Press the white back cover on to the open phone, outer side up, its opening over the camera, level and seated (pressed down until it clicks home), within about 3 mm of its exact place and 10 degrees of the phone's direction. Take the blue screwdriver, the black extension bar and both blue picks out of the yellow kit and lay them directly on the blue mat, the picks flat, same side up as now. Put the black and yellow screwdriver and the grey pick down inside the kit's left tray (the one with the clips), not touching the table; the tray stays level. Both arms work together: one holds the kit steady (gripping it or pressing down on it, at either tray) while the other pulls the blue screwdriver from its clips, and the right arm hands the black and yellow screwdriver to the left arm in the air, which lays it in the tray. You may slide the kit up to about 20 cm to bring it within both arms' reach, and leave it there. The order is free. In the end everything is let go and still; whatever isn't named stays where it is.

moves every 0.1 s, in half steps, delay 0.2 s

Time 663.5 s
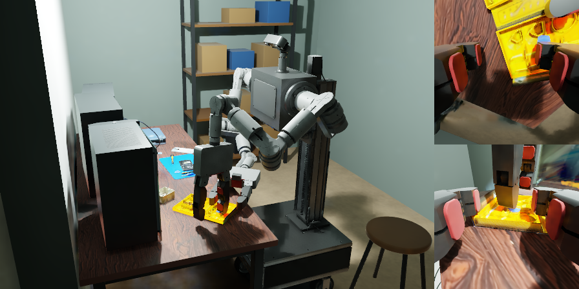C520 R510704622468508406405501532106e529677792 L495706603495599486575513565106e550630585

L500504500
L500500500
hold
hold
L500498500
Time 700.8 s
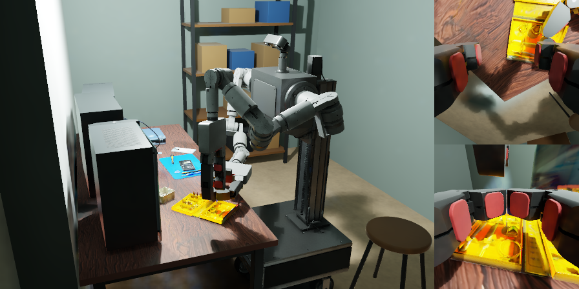C520 R499695616467509406405500533001e529676789 L498680601502599485541513590106e543611590

R499494502499500502499e494500504
R498480510496496505499e471498515
R497466520493490508499e436494529
R499460532490484509499e407484542
R497462548492482510499e384470555
R492476567497480509499e371450565
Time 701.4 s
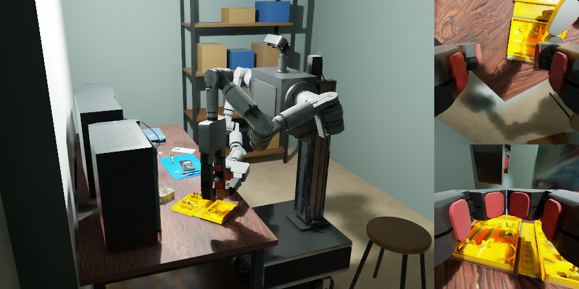C520 R498691619472504404404498528001e519674794 L498680601502599485541513590106e543611590

R488492585500478504499e368430575
R465510604506480500499e369408583
R450520618510484495499e384392587
R434524625514492492499e404384586
R423522627517498489499e428384584
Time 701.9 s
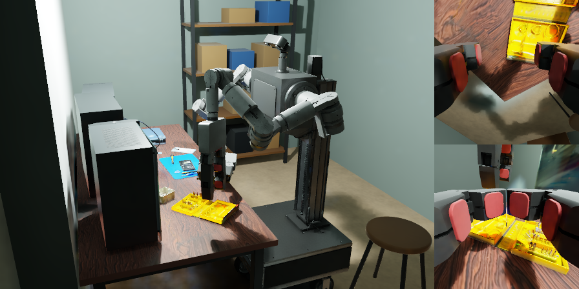C520 R494687641490503401401496510001e488658812 L498680601502599485541513590106e543611590

R419516619516502487499e450392577
R422510606513506488499e469406567
R443502579509508488499e484432549
R465502549505506493499e493462530
R485498518e498486510
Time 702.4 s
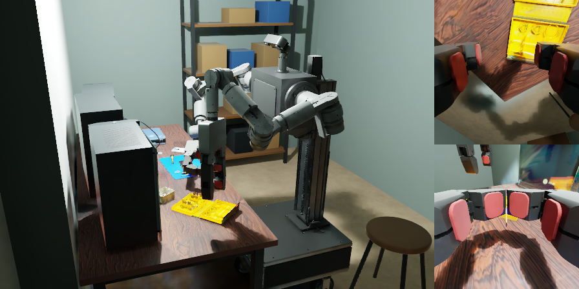C520 R476692671491517402401505510001e472632831 L498680601502599485541513590106e543611590

R499500504
hold
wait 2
R492504510501502498499e499492504
R470516540503504493499e496476516
R441530578507510488499e498456533
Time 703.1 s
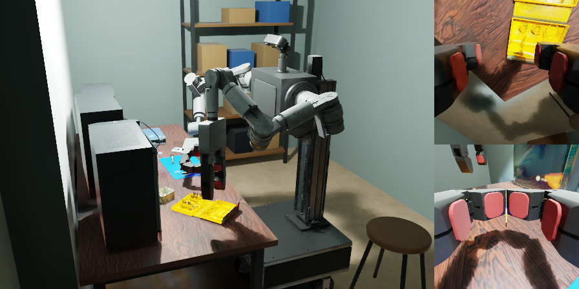C520 R473692675490518402401507511001e471627835 L498680601502599485541513590106e543611590

R418534612509516482499e502440548
R403532639510520478499e504428557
R401522651508522478499e512426560
R407512651506524479499e517432558
R426504637503522480499e521444548
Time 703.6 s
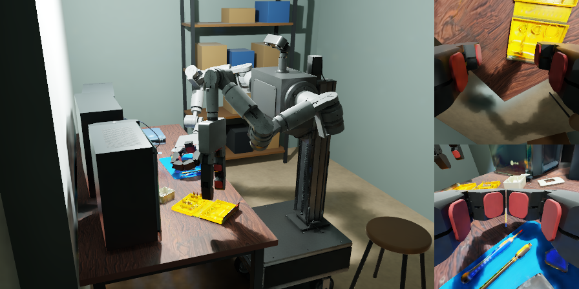C520 R455699702481527406406523525001e472613845 L498680601502599485541513590106e543611590

R444498609500518483499e518456539
R467498565500512489499e513476522
R486498525500506496499e505490508
R497498503
hold
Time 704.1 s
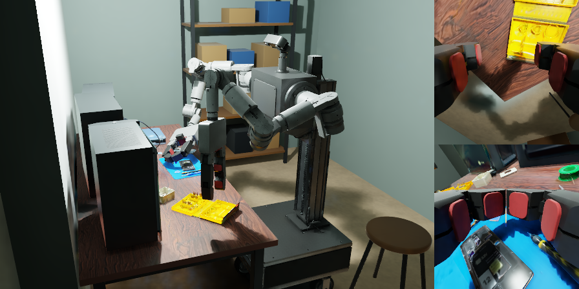C520 R440702730471533410415534540001e476601855 L498680601502599485541513590106e543611590

hold
hold
R500506500
R502512501
R502516501
R500516500
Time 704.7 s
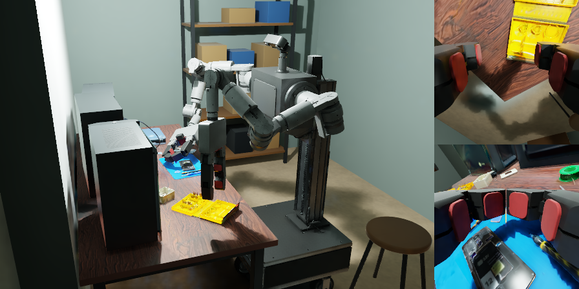C520 R440702730471532410415536540001e475602855 L498680601502599485541513590106e543611590

R500516500
R500514500
R500508500500500500527
R500502500500500500527
R500500500500500500526
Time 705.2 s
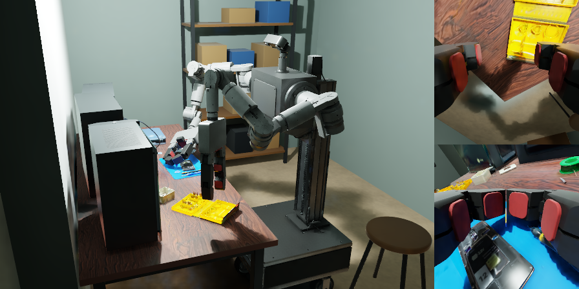C520 R440706730471533410416536540002e475605854 L498680601502599485541513590106e543611590

R500500500500500500495
hold
hold
R500500500500500500508
R500500500500500500520
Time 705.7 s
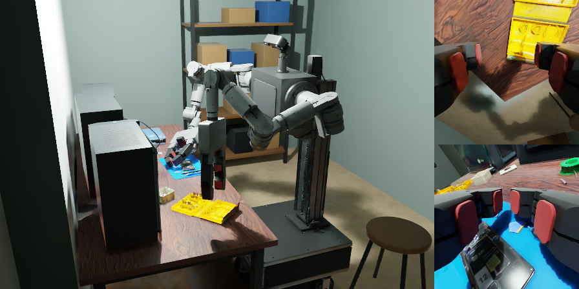C520 R440705730471532410415535540015e475605854 L498680601502599485541513590106e543611590

hold
hold
R500500500500500500508
R500500500500500500519
hold
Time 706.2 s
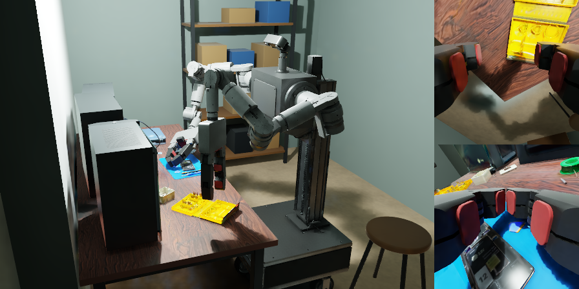C520 R440705730471532410415535540023e475605854 L498680601502599485541513590106e543611590

hold
hold
R500500500500500500519
hold
hold
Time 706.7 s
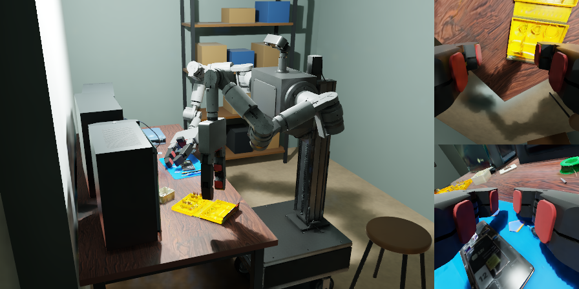C520 R441705730471532410415535540035e475605854 L498680601502599485541513590106e543611590

R500500500500500500506
R500500500500500500514
R500500500500500500508
hold
hold
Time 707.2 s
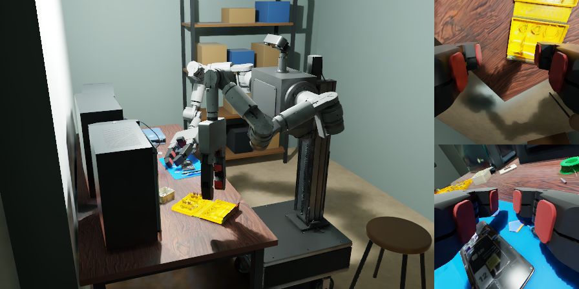C520 R441705730471532410415535540036e475605854 L498680601502599485541513590106e543611590

R500500500500500500512
R500500500500500500516
hold
hold
R500500500500500500509
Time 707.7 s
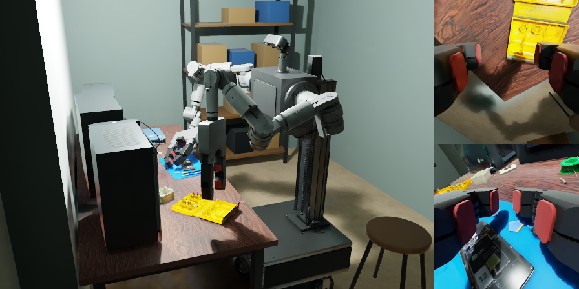C520 R441705730471532410415535540034e475605854 L498680601502599485541513590106e543611590

R500500500500500500517
R500500500500500500495
hold
R500500500500500500513
R500500500500500500510
